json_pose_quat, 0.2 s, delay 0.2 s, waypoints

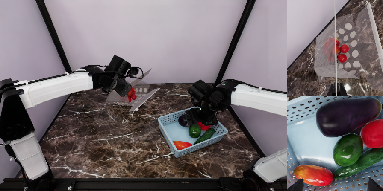R 237 -235 131, 24 7 -97, 5 -100 -6, 86. L 392 111 238, 74 -14 -66, -54 -72 -45, 1. Camera -180 8 658, 77 1 -64, 0 -100 -1
{"right": {"position": [0.237, -0.235, 0.131], "rotation": [0.033, -0.992, -0.021, -0.122], "gripper": 0.086}, "left": {"position": [0.392, 0.111, 0.238], "rotation": [0.091, -0.834, 0.366, -0.403], "gripper": 0.001}}

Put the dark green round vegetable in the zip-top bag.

{"right": {"position": [0.243, -0.252, 0.123], "rotation": [-0.001, -0.992, 0.004, -0.128], "gripper": 0.087}, "left": {"rotation": [0.091, -0.833, 0.369, -0.402], "gripper": 0.000}}
